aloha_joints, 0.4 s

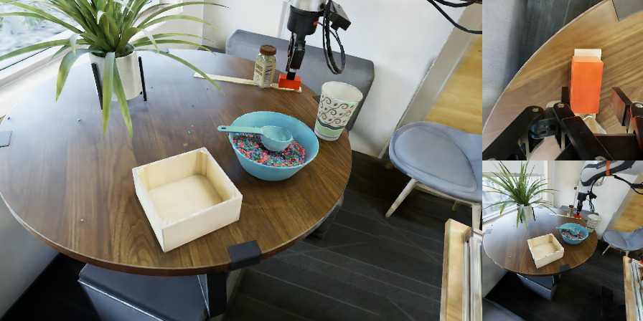R joints -15 34 -8 -77 6 112 -51, 677 -256 48, 0 0 -100, -45 90 0, 46. Camera 422 517 419, 32 -67 -67, -85 -51 11
[-0.255, 0.593, -0.147, -1.346, 0.103, 1.962, -0.888, 0.53]

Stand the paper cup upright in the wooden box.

[-0.234, 0.236, -0.153, -1.765, 0.165, 2.224, -0.761, 0.98]
